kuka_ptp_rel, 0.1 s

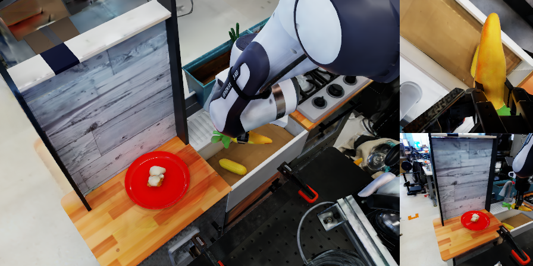R joints -11 44 -4 -120 -1 165 -56, 528 -150 209, 0 -3 -100, -67 74 -2, 27. Camera 154 282 1038, 45 -34 -83, -61 -80 0

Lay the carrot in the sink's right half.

PTP_REL {A1 -1.33, A2 0.41, A3 0.10, A4 1.01, A5 -0.03, A6 -0.59, A7 -1.26}
GRIP(0.0)
